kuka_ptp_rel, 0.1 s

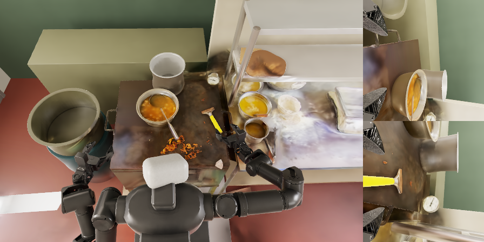R joints 72 -94 -34 -111 -76 -25 -8, 530 -344 106, 90 32 -28, 34 -94 0, 92. L joints 23 11 55 -160 35 64 -34, 378 344 216, 94 -24 -26, -25 -97 -1, 92. Camera -158 -45 1301, 52 -3 -85, -3 -100 1

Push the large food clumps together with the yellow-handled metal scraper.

END
